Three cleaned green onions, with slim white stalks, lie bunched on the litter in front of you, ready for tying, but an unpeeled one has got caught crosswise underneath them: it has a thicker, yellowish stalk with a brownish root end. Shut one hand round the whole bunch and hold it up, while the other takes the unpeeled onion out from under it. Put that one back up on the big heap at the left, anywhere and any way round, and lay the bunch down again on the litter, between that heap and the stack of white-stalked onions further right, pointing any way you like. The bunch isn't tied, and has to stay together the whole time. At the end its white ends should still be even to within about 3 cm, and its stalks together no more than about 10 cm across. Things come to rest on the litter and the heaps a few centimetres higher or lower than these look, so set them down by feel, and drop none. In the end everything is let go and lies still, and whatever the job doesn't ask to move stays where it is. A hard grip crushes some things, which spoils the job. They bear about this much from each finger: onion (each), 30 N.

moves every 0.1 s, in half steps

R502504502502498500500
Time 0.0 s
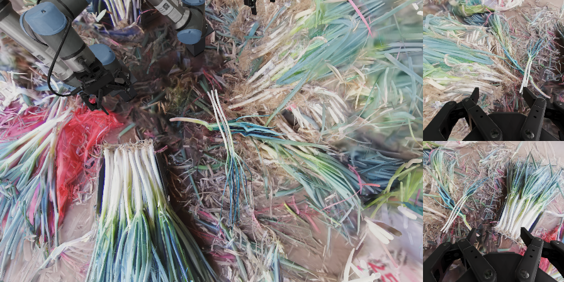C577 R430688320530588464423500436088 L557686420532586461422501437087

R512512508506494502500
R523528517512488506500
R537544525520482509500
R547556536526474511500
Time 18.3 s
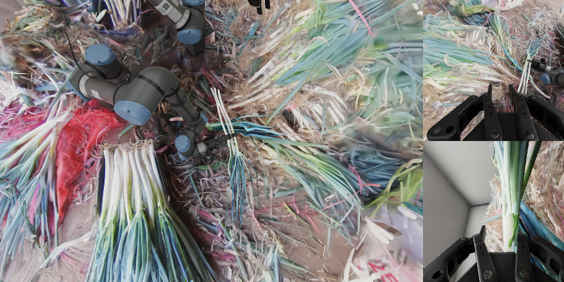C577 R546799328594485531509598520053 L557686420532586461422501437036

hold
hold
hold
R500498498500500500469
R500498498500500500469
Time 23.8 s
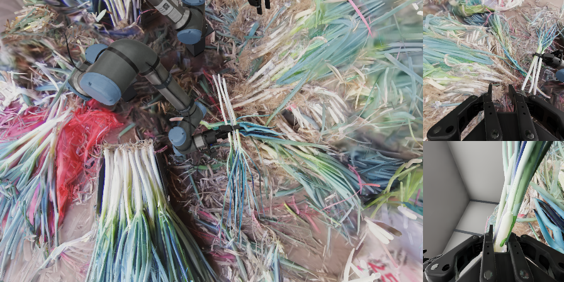C577 R544760328594484531520597489022 L557686420532586461422501437036

R488394506468506489500
R494450504484502495500
R496488502
hold
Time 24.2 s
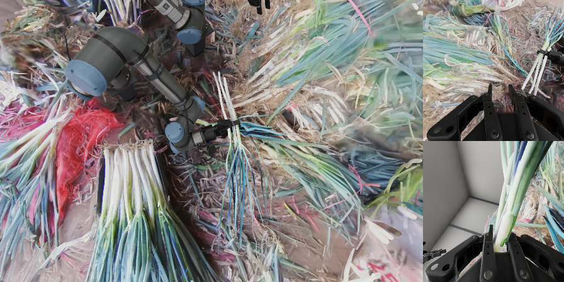C577 R542751328594485531523595479022 L557686420532586461422501437036

hold
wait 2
R491494478500502498500
R465478421500506498500
R422458341502514496500
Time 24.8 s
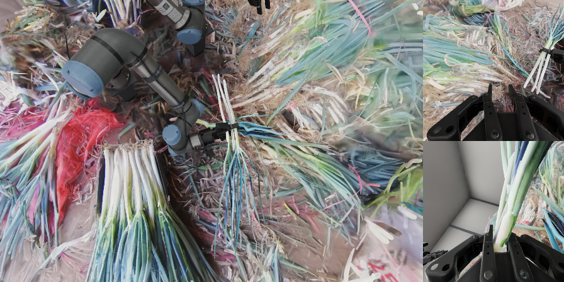C577 R538749320594484529523595478022 L557686420532586461422501437036

R368440275502520496500
R317430241502524496500
R370450329500514498500
R348452335500516500500
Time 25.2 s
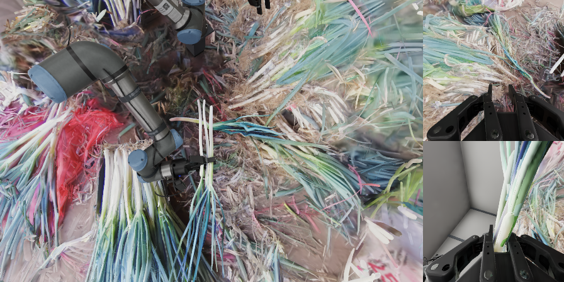C577 R512738283597482517522595476022 L557686420532586461422501437036

R320450340500516502500
R333456352500518502500
R346464389500514504500
R363470413500512504500
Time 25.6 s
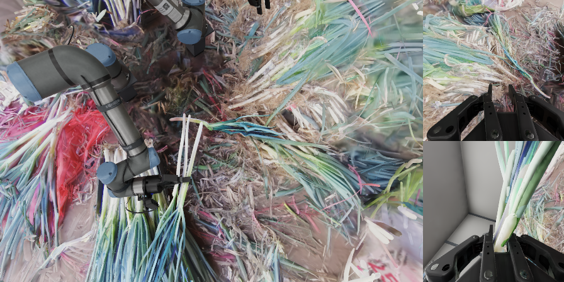C577 R484731258598483508518595474022 L557686420532586461422501437036

R355468409500514504500
R435486464
R486496492
hold
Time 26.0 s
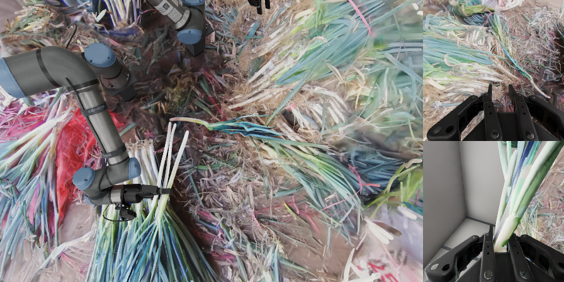C577 R470728251599485503516595473022 L557686420532586461422501437036

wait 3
L502502498
L506512490498498504500
L513526478498496506500
L517544467496494512500
L520558455496492514500
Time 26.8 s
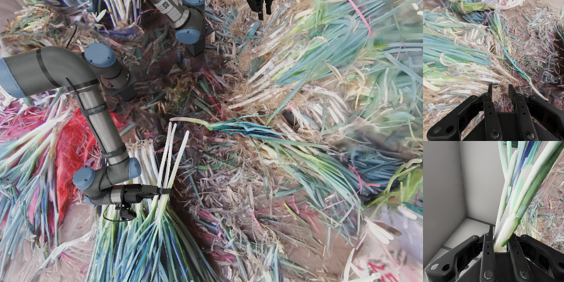C577 R471728250599485503516595473022 L559691416530587460424497435036

L520572443495490518500
L517586429495488518500
L509600418495486520500
L497614408495484522500
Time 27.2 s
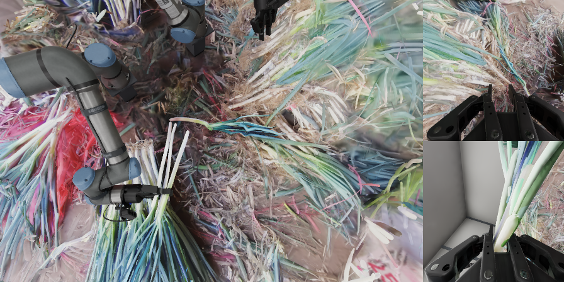C577 R471728250599485503516595473022 L562706403523589459430486430036

L481626401497482526500
L466636397499482526500
L448646398501480526500
L429652399501480524500
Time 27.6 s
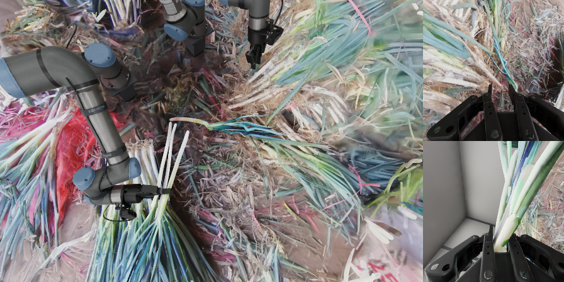C577 R471728250599485503516595473022 L555731384513591461442475422036

L413656407503478524500
L397656416505480524500
L382654430505478524500
L372648443507480520500
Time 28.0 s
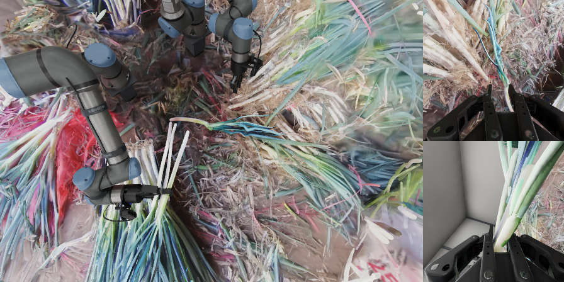C577 R471728250599485503516595473022 L536759370504593464457470415036

L365642459507478518500
L367634473509480516500
L368624489507480516500
L374610502508482514500
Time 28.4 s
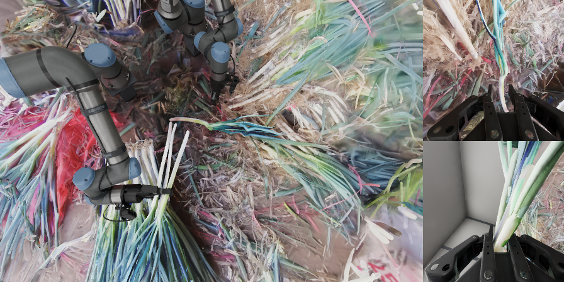C577 R471728250599485503516595473022 L513782365499595469471470409036

L384596512508484510500
L397582516508486508500
L413570519506488506500
L429556520506490506500
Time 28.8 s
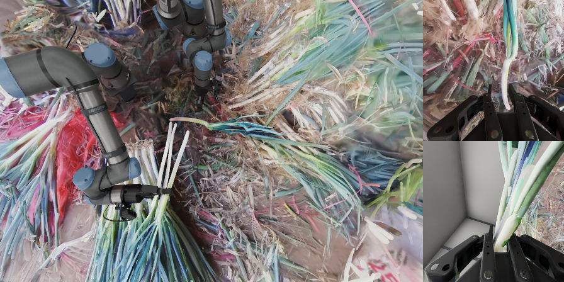C577 R471728250599485503516595473022 L495797368496596473481473406036

L449540518504492504500
L470524513
L486510506
L496504502
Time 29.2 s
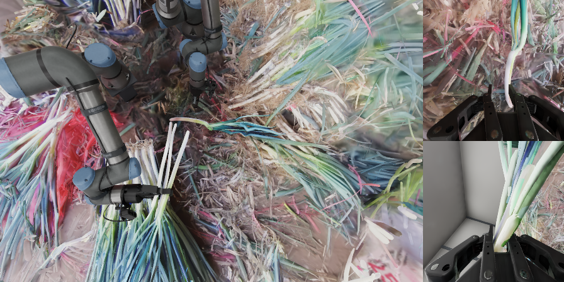C577 R471728250599485503516595473022 L489801370496596474484474405036

hold
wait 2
L498510492506500500500
L497532468516500499500
L490560440530500497500
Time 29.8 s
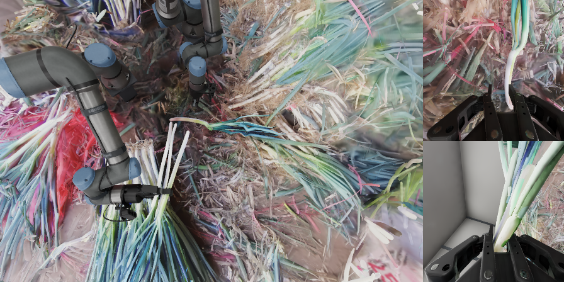C577 R471728250599485503516595473022 L489804367496598480484480403036

L483580425536500495500
L476580431536500493500
L480560453524500493500
L489528478512500496500
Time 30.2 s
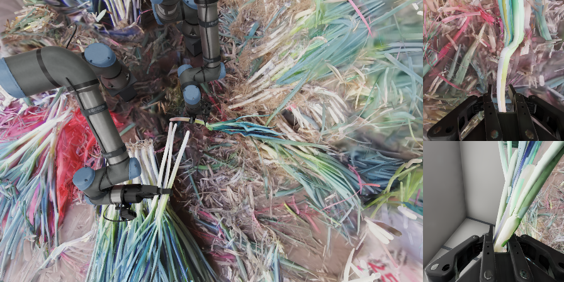C577 R471728250599485503516595473022 L486816356500600499483499401036

L496508496
hold
hold
hold
L502516496500502500500
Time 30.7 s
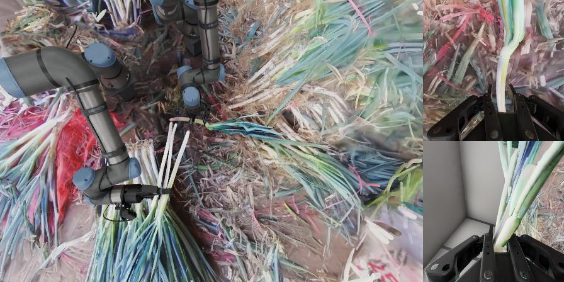C577 R471728250599485503516595473022 L485817355500600500483500401036

L502548494500506500500
L502564496500508500500
L500544500
L500514500
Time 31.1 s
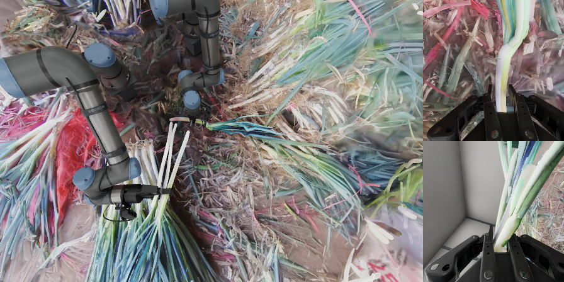C577 R471728250599485503516595473022 L486825355500600500480500402036

hold
hold
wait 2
L500500500500500500482
L500500500500500500482
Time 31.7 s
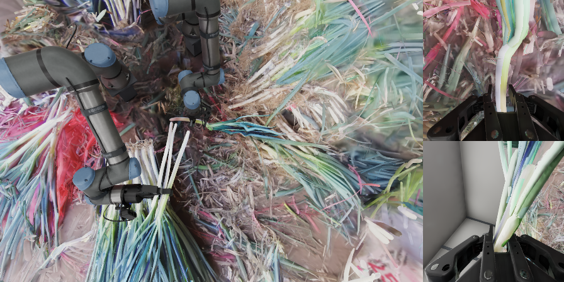C577 R471728250599485503516595473022 L486825355500600500480500402029

L500500500500500500482
hold
hold
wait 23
L500500500500500500514
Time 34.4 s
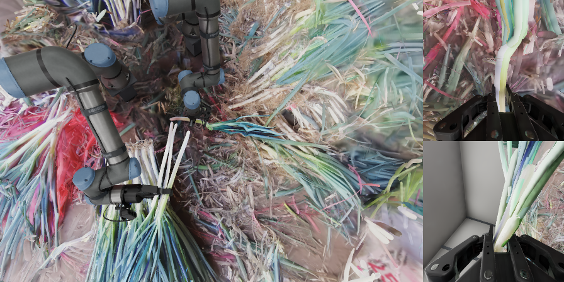C577 R471728250599485503516595473022 L486825355500600500480500402022

L500500500500500500506
L500500500500500500506
L500500500500500500495
hold
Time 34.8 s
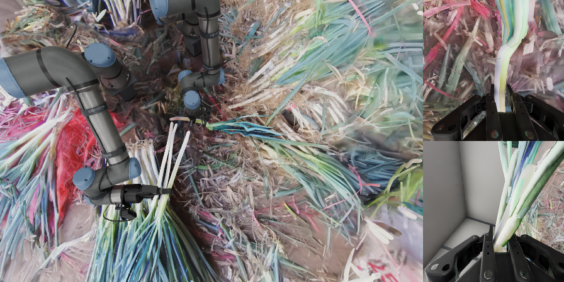C577 R471728250599485503516595473022 L486825355500600500480500402027

hold
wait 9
L500500500500500500493
L500500500500500500493
L500500500500500500493
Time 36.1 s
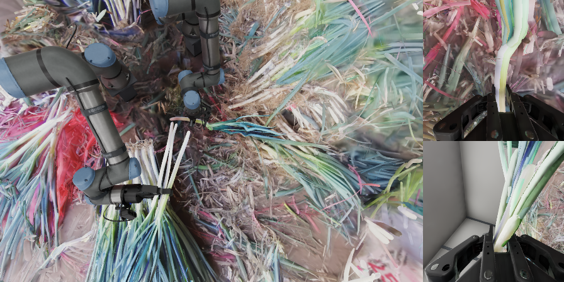C577 R471728250599485503516595473022 L486825355500600500480500402022

hold
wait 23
L504490500500500498500
L514462496498502490500
L528418493497504480500
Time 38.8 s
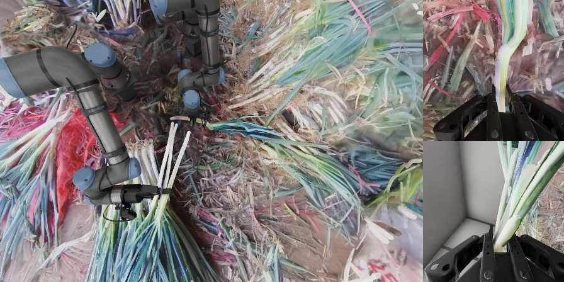C577 R471728250599485503516595473022 L487821355503600499479500402022

L540368489495506468500
L550326494493506460500
L556290502492506454500
L557262516490506450500
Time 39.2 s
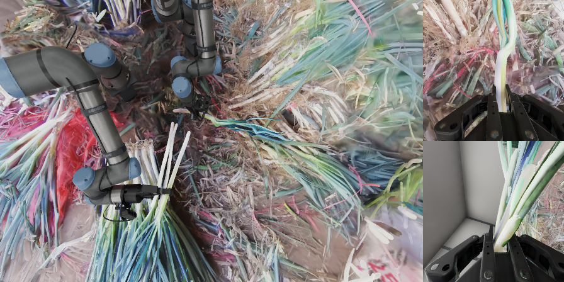C577 R471728250599485503516595473022 L496790354528596495476502403020

L555240536488506446500
L552228556486504445500
L545228576484502445500
L541240591484500449500
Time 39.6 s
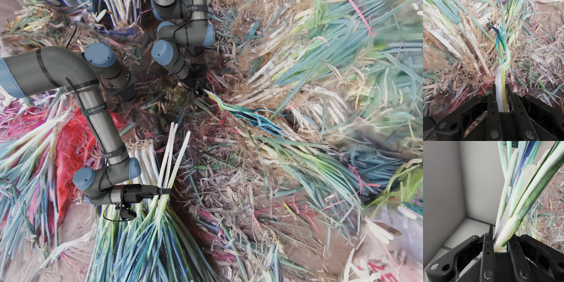C577 R471728250599485503516595473022 L505742365558580487474503403021

L532260601484500451500
L528288603485498459500
L521326597487498466500
L515370579491498474500
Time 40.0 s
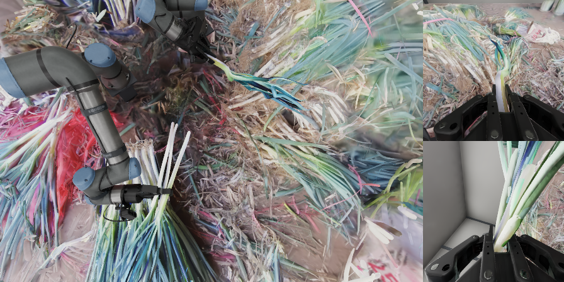C577 R471728250599485503516595473022 L510706383576562481476500403021

L508418552493498484500
L505464524496498492500
L502490506
hold
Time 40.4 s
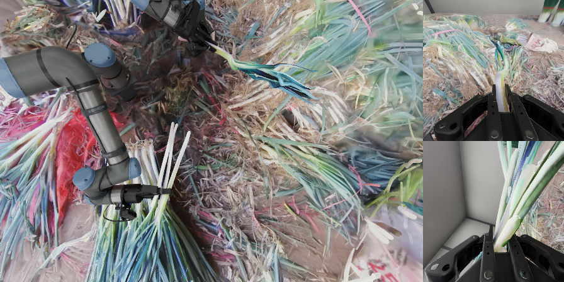C577 R471728250599485503516595473022 L511698388580557480476499403021

hold
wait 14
L508498500
L530494497500494500500
L564486496500488500500
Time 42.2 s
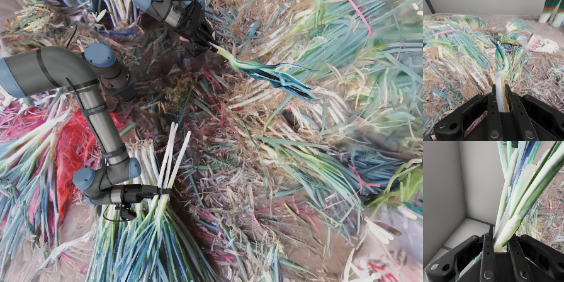C577 R471728250599485503516595473022 L514698387580557482478499402021

L600478498498480498500
L634470505498474496500
L661466518498468494500
L687460535498462494500
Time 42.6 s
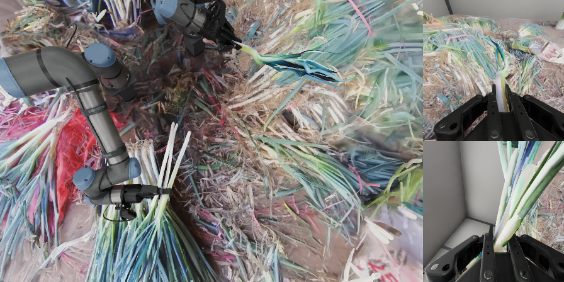C577 R471728250599485503516595473022 L539693389584555495495499400021

L704458557498460492500
L715454584500458492500
L716452612500456490500
L711452635502456490500
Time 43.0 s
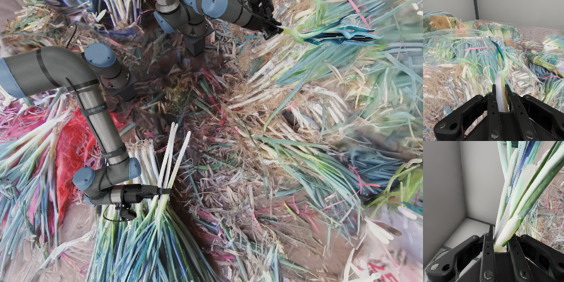C577 R471728250599485503516595473022 L577685405585550518522498402021

L699452657502456490500
L680454674506458490500
L656456684506458490500
L630462681506462490500
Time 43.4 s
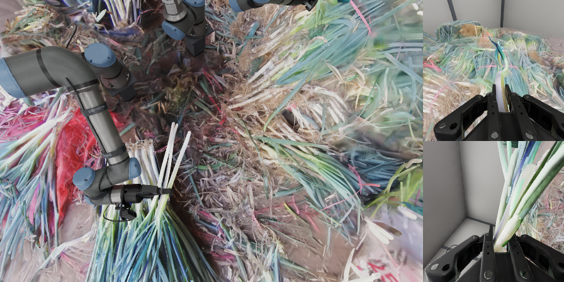C577 R471728250599485503516595473022 L608677436580544542547499412021

L602464670506466492500
L575470647506474494500
L552478614504480496500
L530486571502488498500
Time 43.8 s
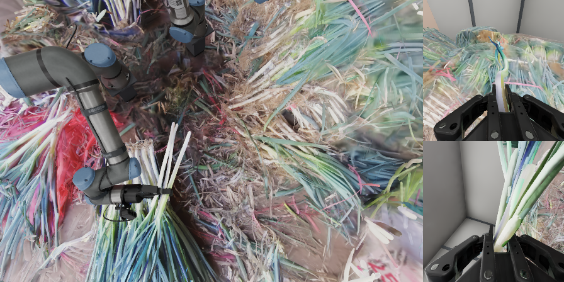C577 R471728250599485503516595473022 L621672461573539556561500420021

L513492530500494498500
L504496508
hold
hold
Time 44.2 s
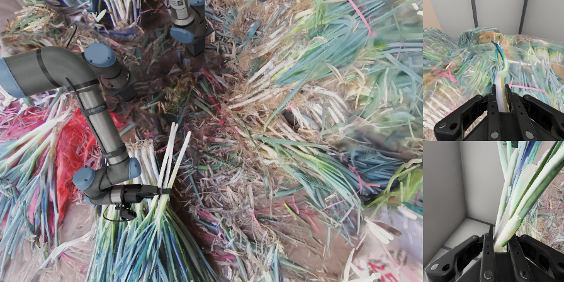C577 R471728250599485503516595473022 L622672463573539557562499421021

hold
L508576498494500510500
L506718498481500527500
L496778500475500533500
L490684502483500521500
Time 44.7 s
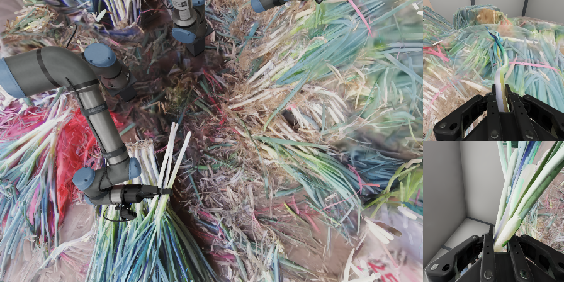C577 R471728250599485503516595473022 L622705463566554552562500421021

L496556500494500506500
hold
hold
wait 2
R521504515500496500500
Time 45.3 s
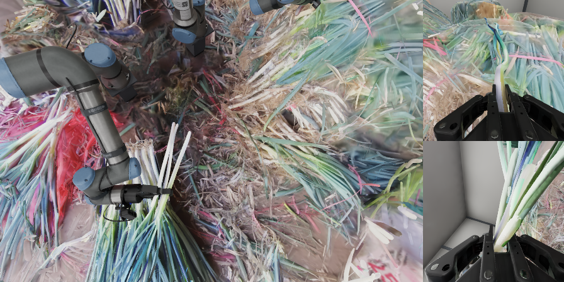C577 R471728251599485504516595473022 L622708463565556551562499421021

R578514555498488502500
R650528615496478504500
R706542677496468508500
R724548728494462510500
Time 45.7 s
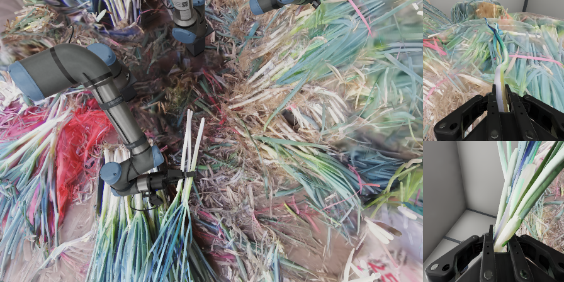C577 R498734273598488518516595474022 L622708463565556551562499421021

R643528659494474506500
R626530669492474506500
R612530676492474506500
R630540723492468510500
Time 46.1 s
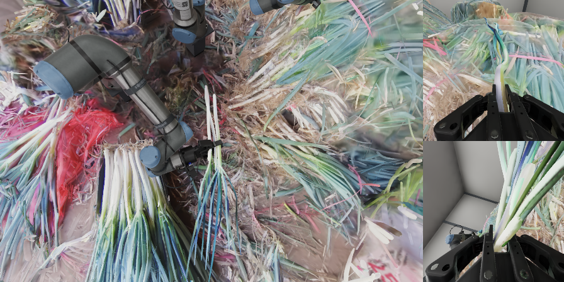C577 R523741307593494536517595473022 L622708463565556551562499421021

R575524649494480506500
R532508569496490502500
R507498516
hold
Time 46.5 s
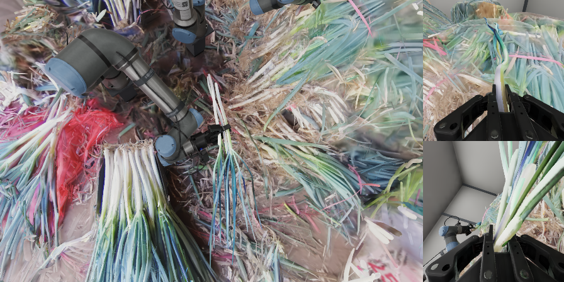C577 R530743321590496543517594472022 L622708463565556551562499421021

R500496498
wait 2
R502514496500502502500
R506558492500504510500
R512620490501506520500
R514676494501504530500
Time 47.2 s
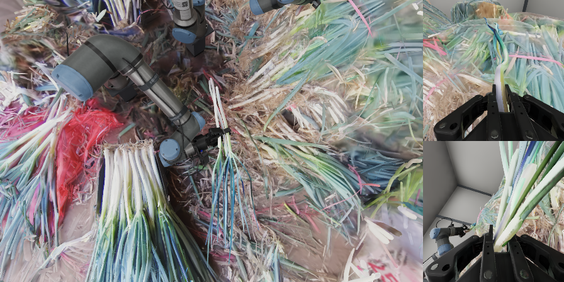C577 R531756319591503540509595472022 L622708463565556551562499421021

R508708502499504536500
R496716510497500540500
R483704517497500538500
R479666519499496532500
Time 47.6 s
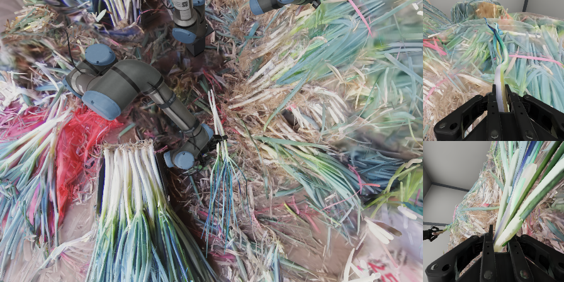C577 R530793321588525539487594470022 L622708463565556551562499421021

R481610517499498520500
R490552510500498510500
R496516506
R500506504
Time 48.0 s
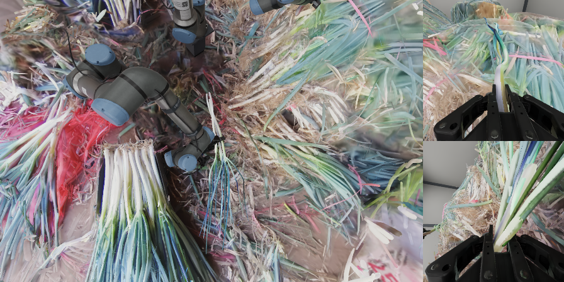C577 R528802322586531540481593470022 L622708463565556551562499421021

R500504502
R500504502
hold
hold
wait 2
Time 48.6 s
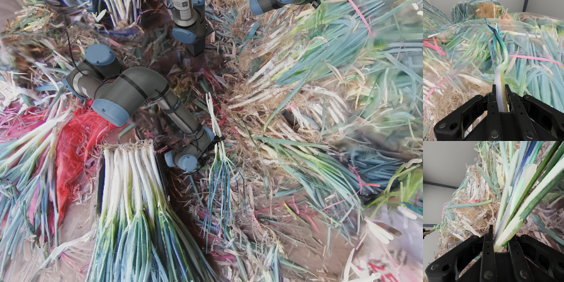C577 R528803322586531540481593470022 L622708463565556551562499421021

R502502500502500504540 L500500500500500500540
R504504500504500508540 L500500500500500502540
R506508500504502510540 L500500500500500502540
R504508500504502510540 L500498500500500500527
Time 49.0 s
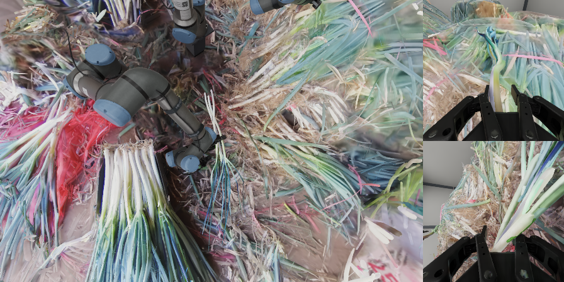C577 R529803322585534540476593471053 L622708463565556551562500421054

R506514498502504514540 L496490498500500500513
R508520498501504520529 L492484496498500502500
R508522500499504520517 L488476492496500506500
R506520500501504516500 L488472490494500506500
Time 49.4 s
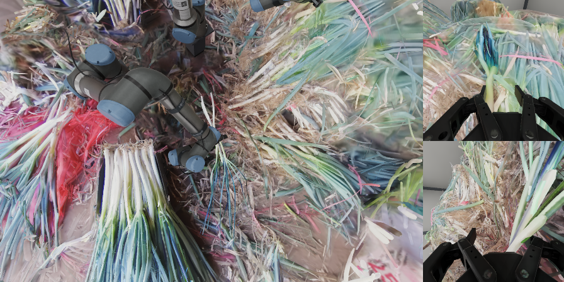C577 R530807322582543539466590473088 L621706462564558550562500422061

R504516500500504512500 L488468490496500508500
R504514500502502510500 L490474492496500506500
R504512500500502510500 L492474492496500506500
R504510498500502508500 L492478492
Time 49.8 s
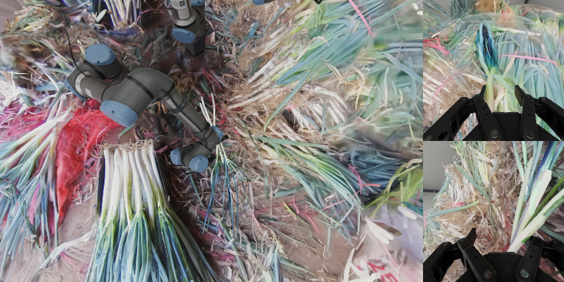C577 R531809322579548538459588474088 L620701461562562549562500422061

R502510500500502510500 L490474492496502504500
R502508498500502508500 L490478494496502504500
R502510500500502508500 L492478494496500506500
R502508500 L494484496
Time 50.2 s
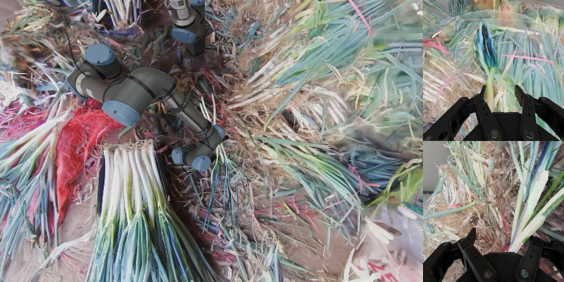C577 R532811322577552536455585474088 L618697460560565547562500421061

R502508500500502506500 L494484496
R502506500500502506500 L492486496498500502500
R502508500500502508500 L494484496
R500506500 L494486494496502504500
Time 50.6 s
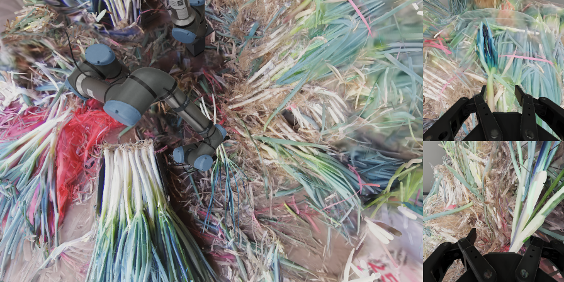C577 R532812322576555536452584474088 L617695459559566547562500422061

R500506500500500504500 L496488496
R500504500500500504500 L494488496
R502506500 L496490498500500502500
R500506500498500504500 L496490498
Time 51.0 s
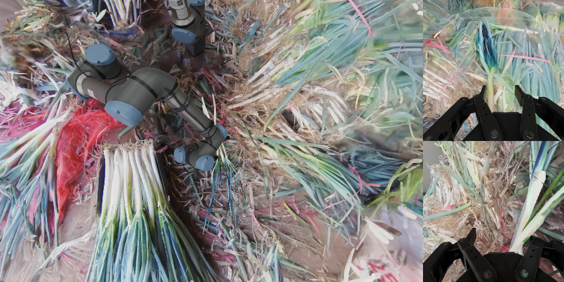C577 R532812322574557535450582474088 L617693458558567546562500421061

R500506500 L496492498
R500504500498500504500 L496494498498500502500
L496492498
L498494498
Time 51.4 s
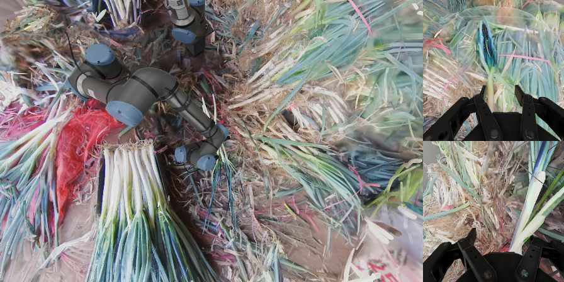C577 R533813322573558535449581473088 L616692458558568545562500421061

R500504500500502504500 L498494498
R500506500 L496494498
R500508500500502506500 L496494498500500502500
R502506500500500504500 L496494498
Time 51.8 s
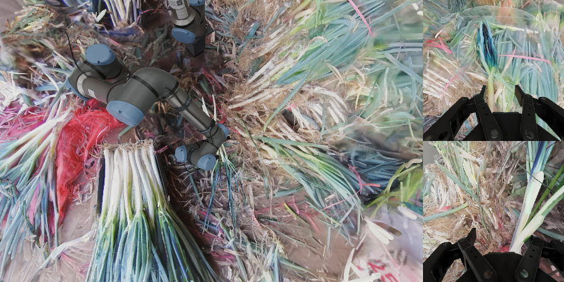C577 R532814322572560534446580473088 L616691458557568545562500421061

R502506500498500506500 L498494498
R502504500498500506500 L498494498498500502500
R502504500498502506500 L498494498
R502504500 L496494498
